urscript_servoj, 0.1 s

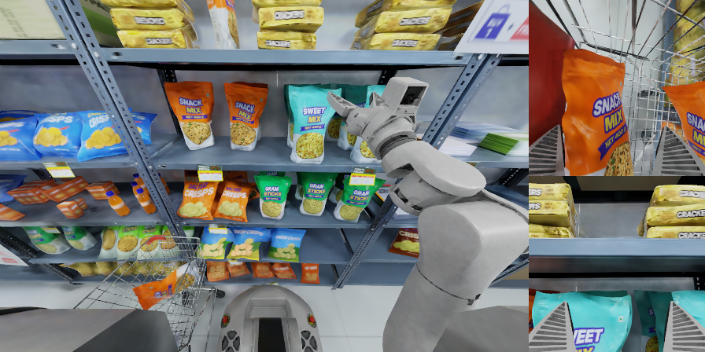R joints -72 -3 3 -170 9 -61 -7, 393 -237 259, 96 -2 29, -1 -100 0, 119. L joints 109 25 -28 -70 -108 25 26, -7 583 -596, 28 12 -95, 95 7 29, 119. Base. Camera -110 23 299, 84 0 -54, 0 -100 0
servoj([-1.2596, -0.0604, 0.0533, -2.9659, 0.1536, -1.0622, -0.1190]) # right
rq_move(3) # right
servoj([1.8991, 0.4359, -0.4973, -1.2257, -1.8801, 0.4411, 0.4586]) # left
rq_move(2) # left
set_base([0.000, 0.000, 0.0000])

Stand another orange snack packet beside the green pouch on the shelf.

rq_move(0) # right
servoj([1.8769, 0.4407, -0.4853, -1.1938, -1.8702, 0.4412, 0.4463]) # left
rq_move(0) # left
